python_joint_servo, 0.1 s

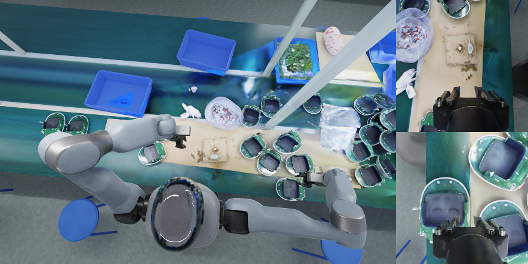R joints -64 -20 -24 77 21 35 -38, 207 -669 65, 3 14 -99, 100 -3 3, 33. L joints 83 74 -59 -123 -103 24 30, 324 42 259, 1 -24 -97, -100 -5 0, 35. Camera 74 -39 1262, 31 2 -95, 9 -100 1
right.servo_j([-1.115, -0.344, -0.414, 1.344, 0.363, 0.613, -0.657])
right.gripper.move(0.033)
left.servo_j([1.455, 1.284, -1.031, -2.143, -1.796, 0.412, 0.529])
left.gripper.move(0.035)

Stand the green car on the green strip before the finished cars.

right.servo_j([-1.095, -0.431, -0.440, 1.365, 0.405, 0.643, -0.673])
right.gripper.move(0.034)
left.gripper.move(0.036)
